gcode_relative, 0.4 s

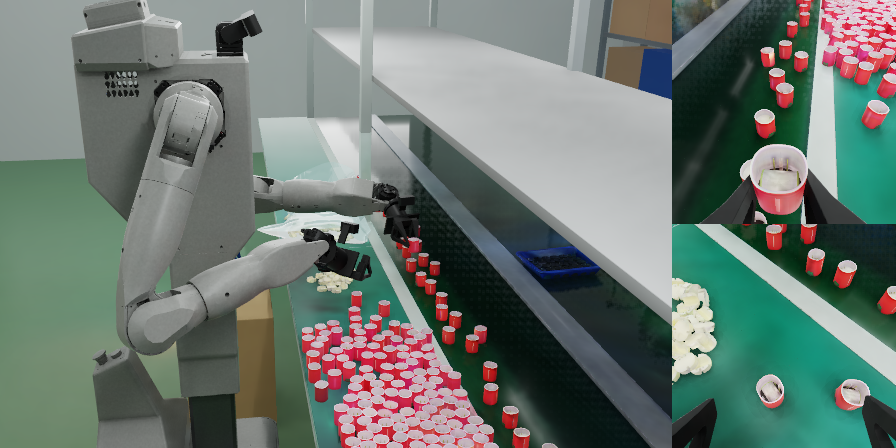R 393 -54 124, 56 59 -59, 73 -68 1, 89. L 585 105 126, 18 -91 -37, -98 -19 -1, 29. Camera 128 -1744 876, 12 93 -34, 99 -13 0

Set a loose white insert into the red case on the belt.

T1 G91 G1 X-9.6 Y34.6 Z-6.2 A-1.2 B1.9 C8.0 S89.1
T2 G91 G1 X8.1 Y45.2 Z-0.9 A0.1 B0.0 C1.4 S17.5
